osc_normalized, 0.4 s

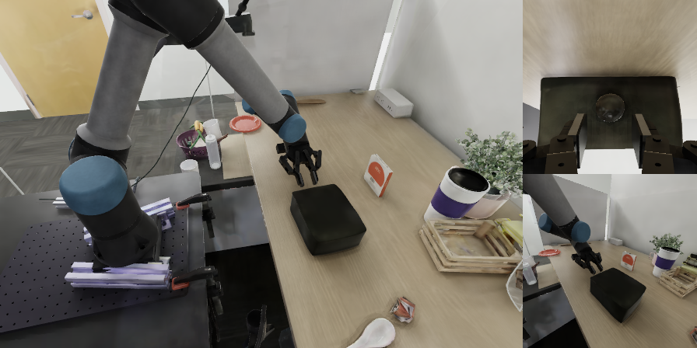R 504 66 57, 3 -89 -46, 100 3 -1, 33. Camera 253 -451 577, 16 73 -67, 98 -22 0

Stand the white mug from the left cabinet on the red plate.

[0.000, -0.001, -0.003, 0.000, 0.000, 0.000, 0.22]
